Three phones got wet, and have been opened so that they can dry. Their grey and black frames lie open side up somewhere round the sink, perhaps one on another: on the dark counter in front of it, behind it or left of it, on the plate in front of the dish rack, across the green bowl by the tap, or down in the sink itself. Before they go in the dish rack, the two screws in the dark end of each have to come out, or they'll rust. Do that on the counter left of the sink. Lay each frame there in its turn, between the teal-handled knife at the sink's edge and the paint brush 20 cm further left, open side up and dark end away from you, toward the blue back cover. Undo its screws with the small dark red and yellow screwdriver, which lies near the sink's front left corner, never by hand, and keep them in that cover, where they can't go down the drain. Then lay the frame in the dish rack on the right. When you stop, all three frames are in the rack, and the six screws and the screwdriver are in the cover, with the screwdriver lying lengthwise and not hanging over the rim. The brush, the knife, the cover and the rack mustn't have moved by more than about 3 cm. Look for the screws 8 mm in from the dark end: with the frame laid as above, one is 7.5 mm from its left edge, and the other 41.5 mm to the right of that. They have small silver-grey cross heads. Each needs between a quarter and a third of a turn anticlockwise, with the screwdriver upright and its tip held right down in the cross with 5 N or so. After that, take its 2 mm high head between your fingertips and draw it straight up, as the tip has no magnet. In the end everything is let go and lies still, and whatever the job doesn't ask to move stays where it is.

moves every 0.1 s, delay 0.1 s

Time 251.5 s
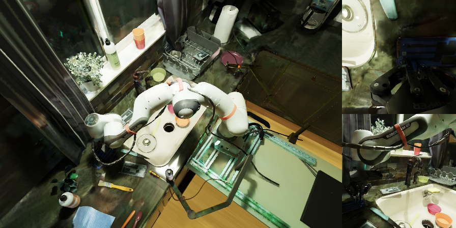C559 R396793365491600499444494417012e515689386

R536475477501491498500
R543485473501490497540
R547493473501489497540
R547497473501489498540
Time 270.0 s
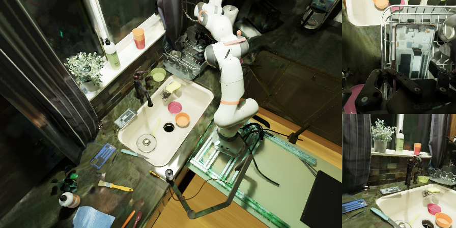C559 R559758550482595476423502564078e570675448

R509544527502497500490
R505537522502497500490
R503531518503497500490
R501525515503497500490
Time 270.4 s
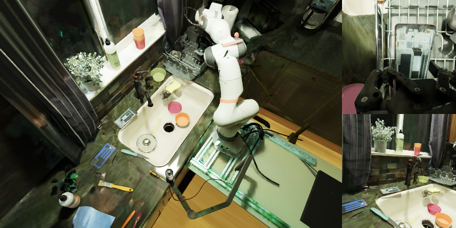C559 R561770554482595475423502564078e571681453

R501521513503498500490
R501518512503498500490
R502516512503498500490
R502514511503498500490
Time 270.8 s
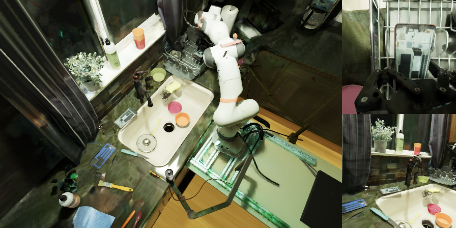C559 R561774555483595475423503564078e571684455

R501513511503498501490
R501513510503497501490
R501513510503497501490
R501512509503497500490
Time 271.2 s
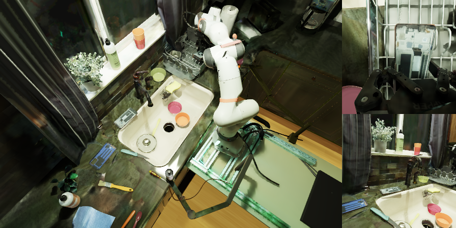C559 R562777555483595475423502564078e571685455

R501511509503498500490
R500509509503498501490
R501508508503498501490
R501507508503498501490
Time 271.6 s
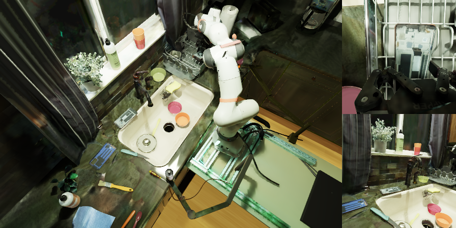C559 R562778556483595475423502564078e571686455

R501506508503498500490
R501506507503498500514
R501506507503498500510
R501506505502498500510
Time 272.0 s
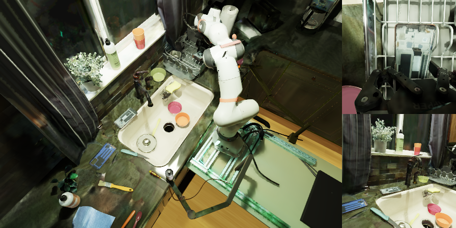C559 R562778557483596477422501563083e571686456

R501504503501498500505
R501503501
hold
hold
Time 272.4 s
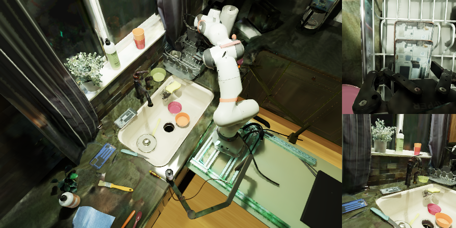C559 R562780558483596477421500562088e571686456

hold
hold
R497476496
R493452492
R490431485
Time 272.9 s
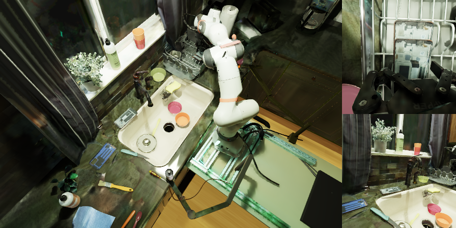C559 R561777558482596479421499562088e571684455

R488417477
R486422462498501498500
R484432449498502497500
R485457439498502497500
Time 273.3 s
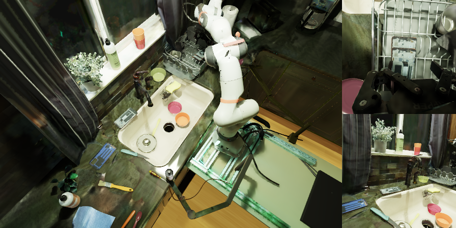C559 R556755555481596481420497560088e571676448

R486478432497502497500
R489492432497503497500
R491501433498503497500
R492503433499503497500
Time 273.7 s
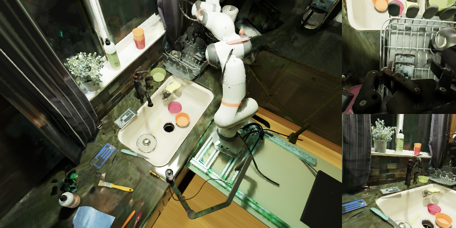C559 R550748541483596479420499560088e570664437

R492503435500503497500
R492502434501503498500
R491501434501502498500
R492501435501502498500
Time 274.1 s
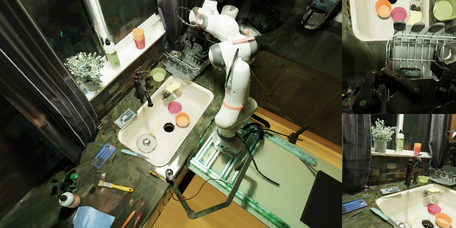C559 R546749527484597480421500561088e572656425

R491502435501502498500
R491502435501502498500
R491502437501502498500
R490502437501502498500
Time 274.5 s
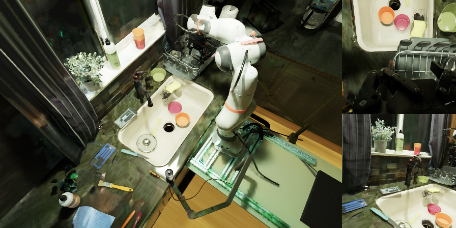C559 R541750513485597480421500561088e577650414

R490502438502502498500
R491502439502502498500
R491502439502502499500
R492502439502502499500
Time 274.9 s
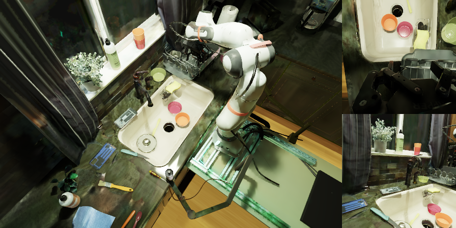C559 R536750499486597481421501561088e583646403

R492503441502502499500
R492503441502502498500
R492503441502502498500
R492503443502502498500
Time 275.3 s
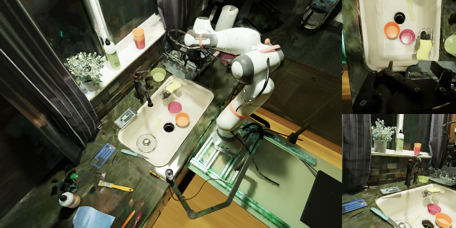C559 R532750484487597482421501561088e589645394

R492503443503502499500
R492504444503503499500
R493504445503503499500
R493504445502502498500
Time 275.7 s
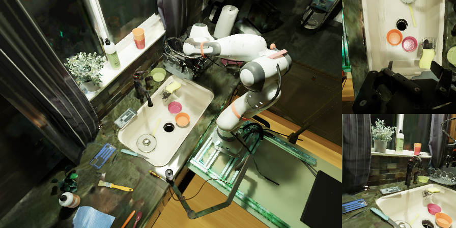C559 R527751470487598483421500562088e595645385

R493504445502502498500
R493504447503502498500
R493504447503502499500
R493504446503502499500
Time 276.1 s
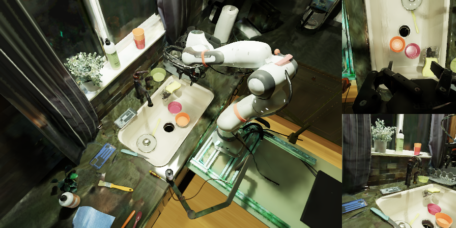C559 R522751457489598484421501561088e600646378

R493504447502502499500
R492504446502503500500
R490504446502503500500
R490504448501503501500
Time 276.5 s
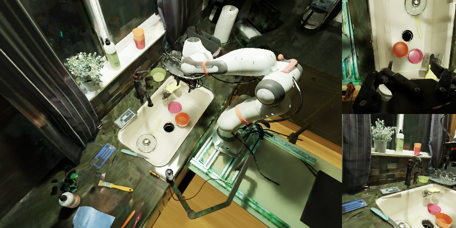C559 R519752443491599487421501561088e605648372

R494504460
R496504466500503501500
R497504470500503501500
R496504472500503501500
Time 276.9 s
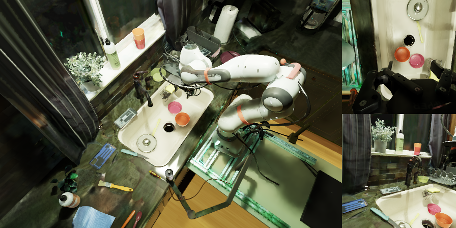C559 R516752434492599488421501561088e609649368

R496504473
R497504476499503501500
R498504479499503501500
R499504481499503501500
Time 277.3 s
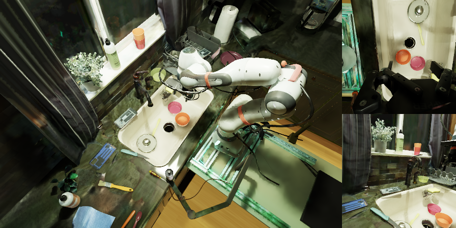C559 R514752429492599489421501561088e611650366

R499503482499502501500
R499503482
R500503483499502502500
R501503485499503502500
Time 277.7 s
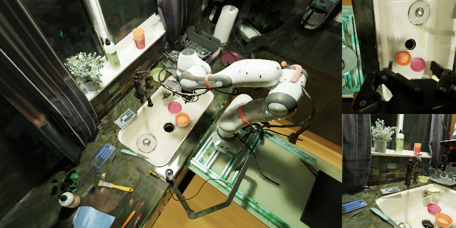C559 R513752426493599489421501561088e611651366

R502503488499503501500
R502503490499503501500
R502503491499503501500
R502504491499502501500
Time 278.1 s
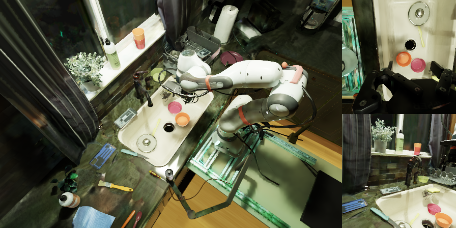C559 R513752425492599489421501562088e612651365

R502504491
R502503493
R502502495
R501500498
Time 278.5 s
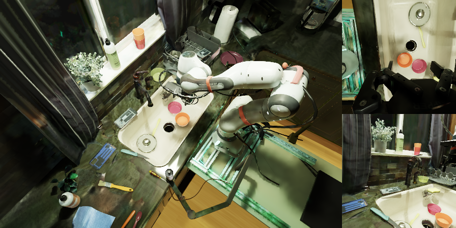C559 R513753423492599489422501563088e613652365

hold
hold
R494500487
R489501473
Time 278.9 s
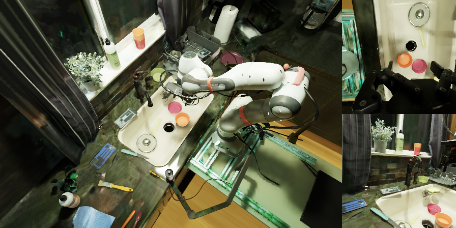C559 R513753422491599489422500563088e615652364

R486502462501500499500
R482502457
R480502457
R479502460
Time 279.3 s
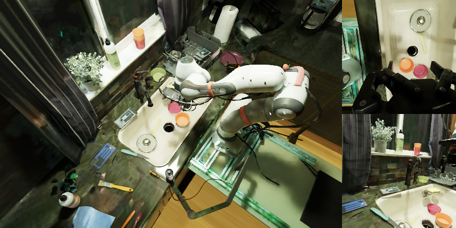C559 R508753410491599488422500563088e616653364

R475502463502500499500
R471502464502500498500
R468502466502500498500
R461502467501500497500
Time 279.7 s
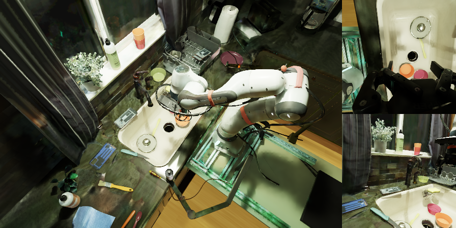C559 R502754399490599491423498564088e615652364

R456501469500500497500
R453502470499500496500
R450502472499499496500
R447503474499499496500
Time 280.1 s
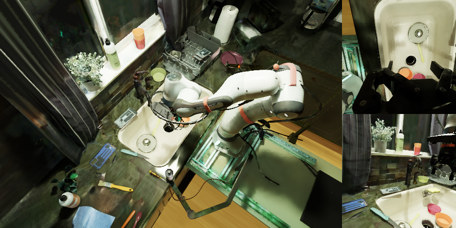C559 R492753391491599494423497564088e608650366

R446503477499499496500
R444504483499499496500
R443505489500499496500
R443506492501499496500
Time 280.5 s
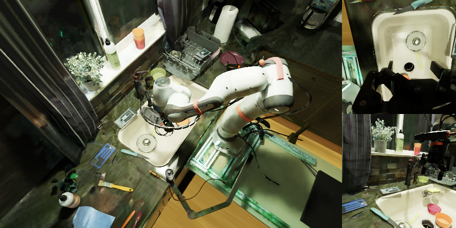C559 R479753383491599493424498565088e596646371

R442509496501499496500
R440512499501499496500
R441513502501499496500
R441517508500499496500
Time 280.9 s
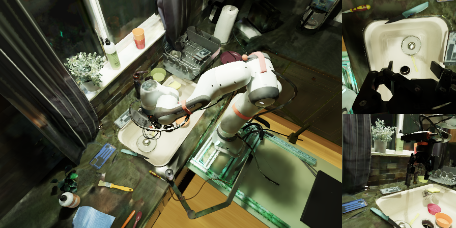C559 R466755382493600496424497565088e582645378

R442520513500499496500
R444521517500499496500
R447524522500499497500
R450526526499499497500
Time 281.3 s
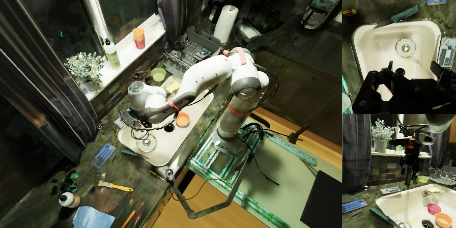C559 R453760386495600497424498565088e567647387

R453526528
R456528533500499497500
R458529536
R461529537
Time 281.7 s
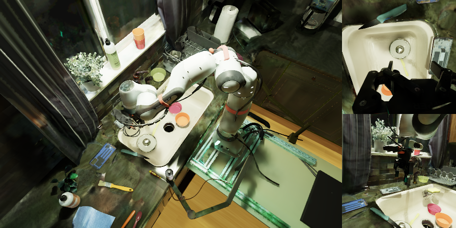C559 R443766393497600497424499565088e555652395

R462530537501499498500
R462530538
R463529537
R463530537502499498500
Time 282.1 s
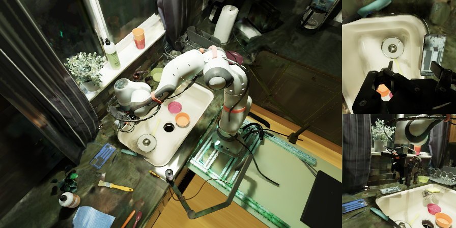C559 R435774403497600497424500565088e546658402

R464530536
R467528534502498498500
R472524529501498498500
R477521526501498497500
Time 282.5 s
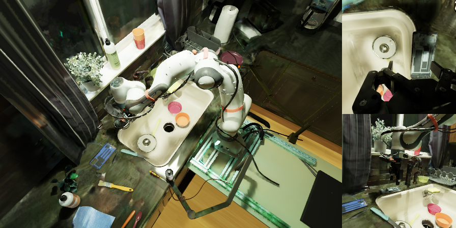C559 R428780411497600498425499566088e539664407

R481517523502498497500
R484515521502497497500
R487513519502497497500
R490512518502497497500
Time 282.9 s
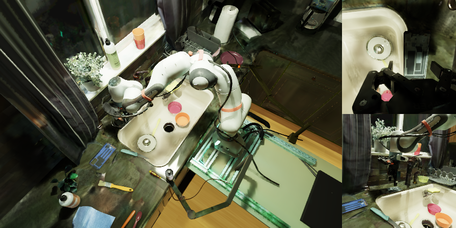C559 R423783415497600498425499567088e535668409

R492511516502497496500
R493511516502497496500
R493511516502497496500
R493512517502496497500
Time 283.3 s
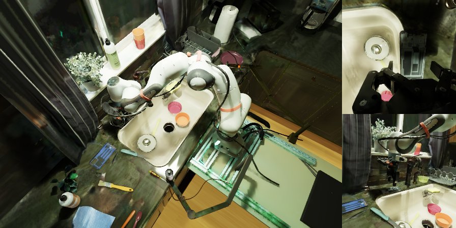C559 R421784417497600498426499567088e533670410

R495511516502496497500
R497509514502497497500
R498508512502497497500
R498507511502497497500
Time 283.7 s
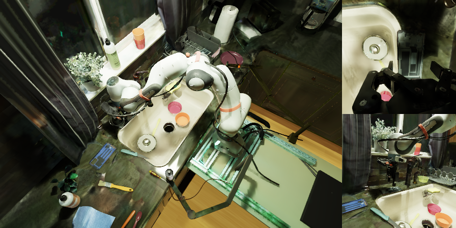C559 R420786418497600498425499567088e532671411

R499506511502497497500
R499507511502497497500
R499506509501497497500
R498505506
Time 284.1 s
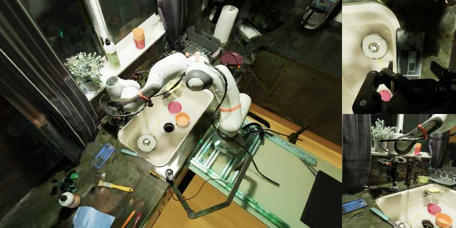C559 R420786420499600500424499565088e531672411

R498503503
hold
hold
R501498499
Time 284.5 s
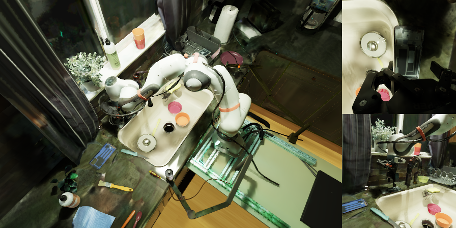C559 R420788421500600500423500564088e530674412

R502498499
R502498499
R502498500
R502498500
R502498500
R502499500
R502499500
R503508500
R503516499
R503522499
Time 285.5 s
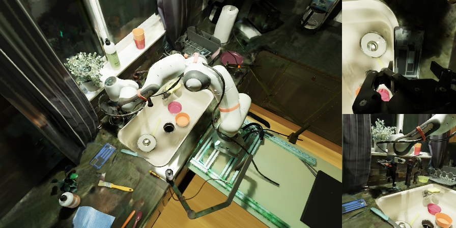C559 R420788421500600500423500564088e529674412

R502522499
R499522499
R497521499
R496519499
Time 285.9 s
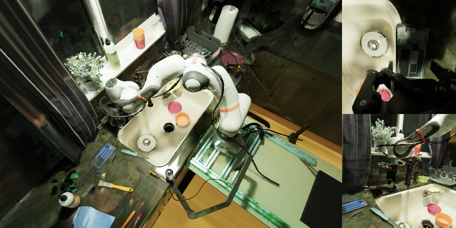C559 R421792421502600500423502564088e529675412

R496517499
R496517499
R496517499
R496515499
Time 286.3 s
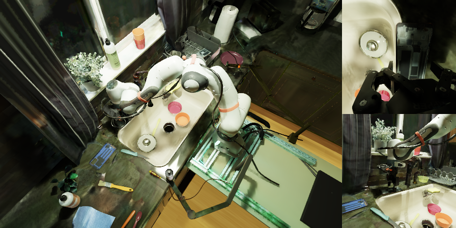C559 R421795421502600500423502564088e528677412

R496513498
R496512498
R496510499
R496509499
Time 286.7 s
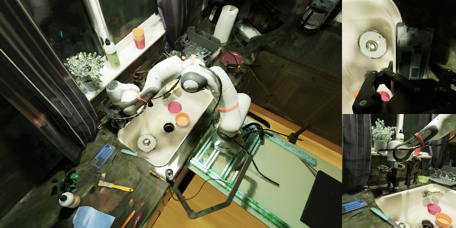C559 R421797421502600499423502564088e527678412

R497508499
R496507499
R496507499
R498507499
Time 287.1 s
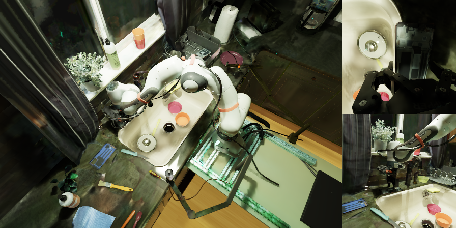C559 R421798421501600500423501563088e527678412

R499505499
R500503499
hold
hold
